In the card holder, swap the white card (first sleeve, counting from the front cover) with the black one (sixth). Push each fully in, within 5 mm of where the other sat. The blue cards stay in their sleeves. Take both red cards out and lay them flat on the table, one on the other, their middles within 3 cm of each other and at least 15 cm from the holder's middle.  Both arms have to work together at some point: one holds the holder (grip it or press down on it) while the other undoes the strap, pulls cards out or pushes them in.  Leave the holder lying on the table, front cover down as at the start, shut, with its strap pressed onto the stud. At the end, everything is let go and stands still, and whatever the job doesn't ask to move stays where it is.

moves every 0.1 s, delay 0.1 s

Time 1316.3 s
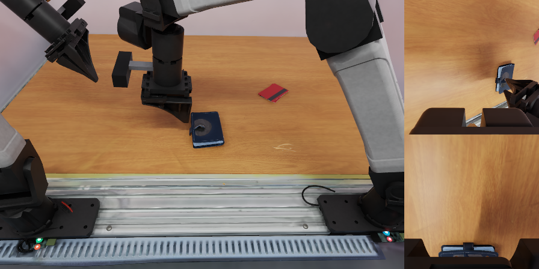C546 R491592359493600501483498599039 L445571363554584501584446507000

R505536495497501494500
R506535495497501493500
R508532495497501494500
R511530495497501494500
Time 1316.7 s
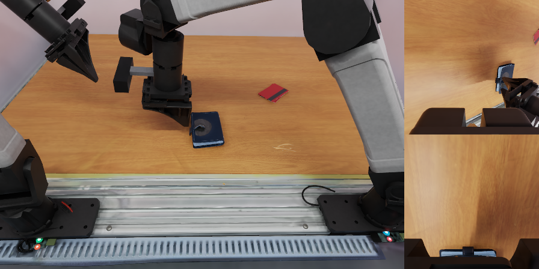C546 R491595359493600501483498599039 L445571363554584501584446507000

R513528495497501494500
R512524497498502495500
R509520498498501496500
R507517498499501496500
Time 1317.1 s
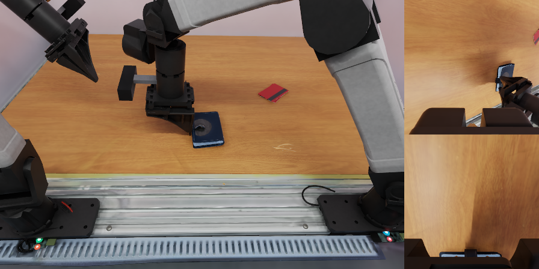C546 R493599358495600499483500599039 L445571363554584501584446507000

R505515498499501497495
R505515498499501497495
R505514498499501497492
R505514499499501497500
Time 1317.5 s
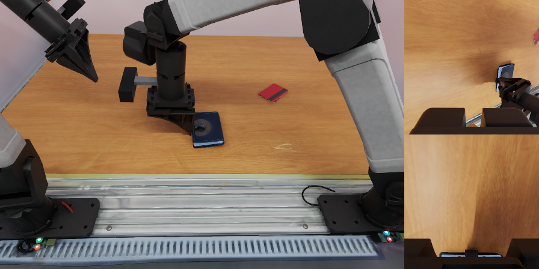C546 R493599358495600499483500599032 L445571363554584501584446507000

R505512499499501497500
R504511499499501497500
R504509499499501497500
R503509499
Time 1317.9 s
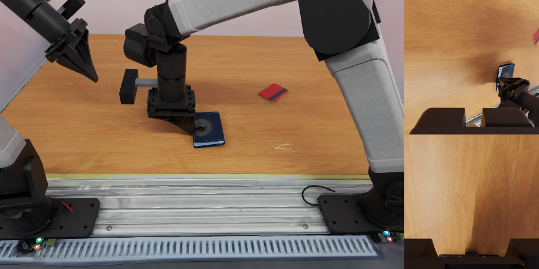C546 R494600358496600499483500599030 L445571363554584501584446507000

R503507499499501498495
R502504499499500499495
R501501500500500499493
hold
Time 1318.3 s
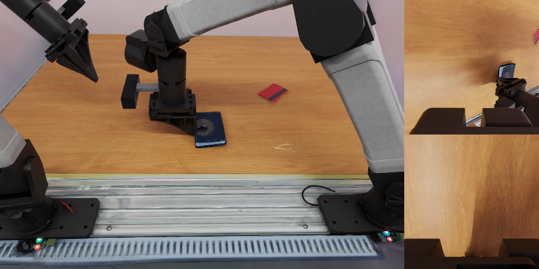C546 R495603357498600498484501599022 L445571363554584501584446507000

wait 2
R499498500
R499498500
R499498500500500501495
R499498500500500501495
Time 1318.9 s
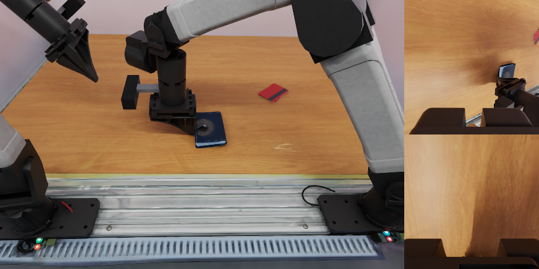C546 R495603357499600499484501599020 L445571363554584501584446507000

R499498500500500501491
R499499500500500501495
R499499500500500501495
R499499500500500501495
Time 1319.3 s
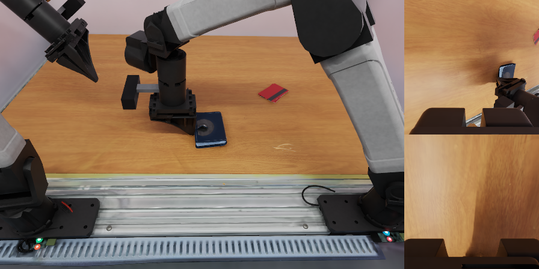C546 R495603357499600499484501599018 L445571363554584501584446507000

R499499500500500501505
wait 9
R500495501500500507500
R501490501499500514500
R502486500498500519500
R503483500496499520500
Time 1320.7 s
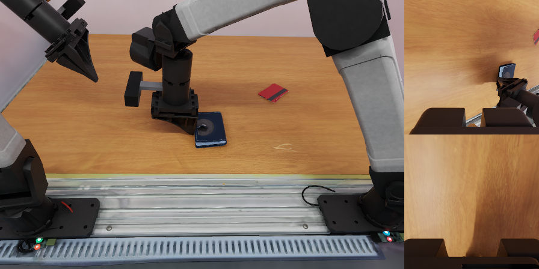C546 R495602358489599500486498599018 L445571363554584501584446507000

R504482498496498519500
R504482497497497519500
R504482496497496518500
R505482496497496518500
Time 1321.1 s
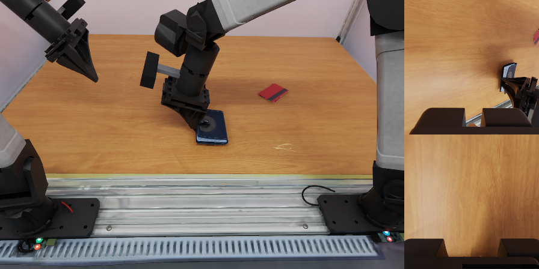C546 R496598359467594499488497599018 L445571363554584501584446507000

R504481496497496518500
R504480496497497519500
R504480496497497519500
R504479496497497519500
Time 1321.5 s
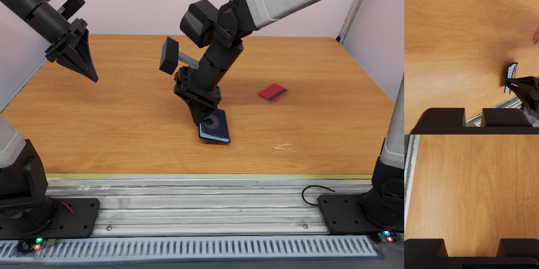C546 R498594359449586497488497599018 L445571363554584501584446507000

R504478495498496518500
R504477495498496519500
R503475494498496519500
R503474495498496520500
